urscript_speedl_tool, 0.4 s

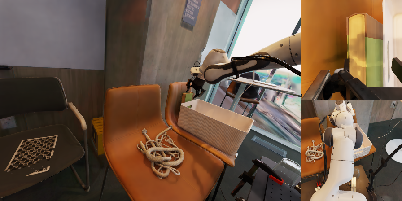R 348 256 856, -5 90 42, 63 36 -69, 69. Camera 410, 6 38 92, 99 -17 0

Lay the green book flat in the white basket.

speedl(in_tool([-0.001, -0.003, 0.007, 0.01, 0.00, 0.00]), a=5)
rq_move(46)
